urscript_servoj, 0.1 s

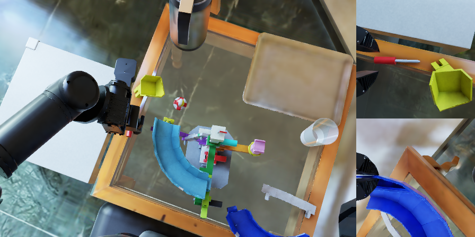R joints -54 -18 160 -101 -66 69 -58, 120 -336 89, 44 -24 -87, 70 69 16, 4. L joints -14 26 -34 -71 90 54 55, 293 196 62, -6 -2 -100, 17 -99 1, 30. Camera 172 16 1086, 18 6 -98, 31 -95 0
servoj([-0.9485, -0.3114, 2.7876, -1.7689, -1.1483, 1.2110, -1.0195]) # right
rq_move(245) # right
servoj([-0.2462, 0.4466, -0.5980, -1.2350, 1.5771, 0.9444, 0.9527]) # left
rq_move(173) # left

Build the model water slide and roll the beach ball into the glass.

rq_move(255) # right
servoj([-0.2731, 0.4298, -0.6252, -1.1669, 1.5377, 0.9323, 0.8991]) # left
rq_move(170) # left
